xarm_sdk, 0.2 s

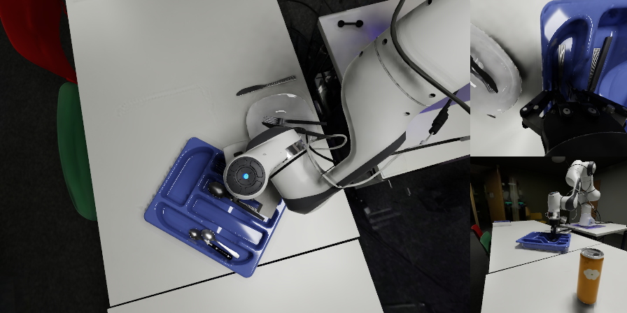R 561 175 17, -8 -10 -99, 68 73 -13, 22. Camera 626 272 817, -7 -21 -97, -96 26 1
arm.set_servo_cartesian([560.5, 175.3, 17.4, -172.8, 0.8, 137.1])
arm.set_gripper_position(214)

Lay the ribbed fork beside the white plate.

arm.set_servo_cartesian([561.0, 176.1, 15.2, -173.8, 0.0, 137.2])
arm.set_gripper_position(208)
